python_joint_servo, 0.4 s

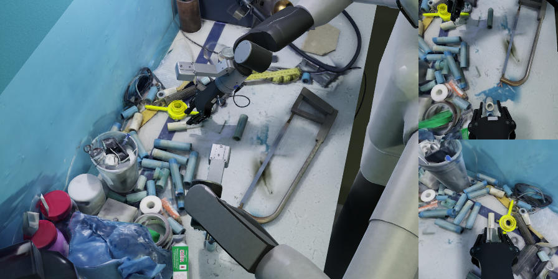R joints 52 36 -78 -92 85 35 -34, 517 -47 48, 54 28 -79, 46 -89 0, 30. L joints -43 70 66 -105 -13 33 -58, 351 250 46, 4 -28 -96, -99 -15 0, 43. Camera 193 732 1090, 19 -56 -81, -95 -32 0
right.servo_j([0.907, 0.626, -1.358, -1.598, 1.489, 0.613, -0.601])
right.gripper.move(0.030)
left.servo_j([-0.755, 1.219, 1.156, -1.841, -0.227, 0.579, -1.013])
left.gripper.move(0.043)

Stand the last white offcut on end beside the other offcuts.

right.servo_j([0.895, 0.609, -1.361, -1.584, 1.490, 0.597, -0.620])
right.gripper.move(0.031)
left.gripper.move(0.044)
